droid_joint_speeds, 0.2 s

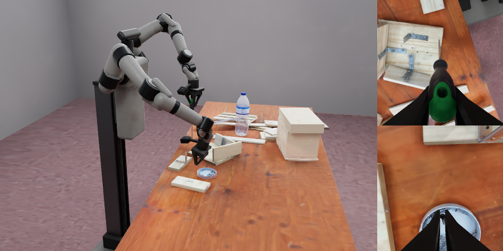R joints -60 23 -79 -56 -32 -56 -55, 395 -109 60, -28 4 -96, 10 99 2, 5. L joints -121 49 -113 -122 35 26 -51, 294 118 283, 0 0 -100, -95 30 0, 24. Camera 923 -1647 847, -33 88 -34, 94 35 0

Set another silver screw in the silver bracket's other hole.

[-0.01, 0.11, -0.13, -0.02, 0.85, 0.26, -0.33, 1.00, 0.00, 0.00, 0.00, 0.00, 0.00, 0.00, 0.00, 0.85]
